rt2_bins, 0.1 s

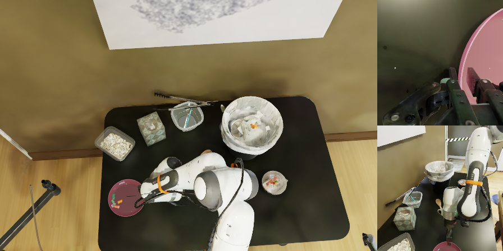R 415 315 24, -13 45 -88, -20 86 47, 19. Camera -23 97 1602, 46 0 -89, 0 -100 0

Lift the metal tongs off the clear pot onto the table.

0 130 123 141 128 128 125 200
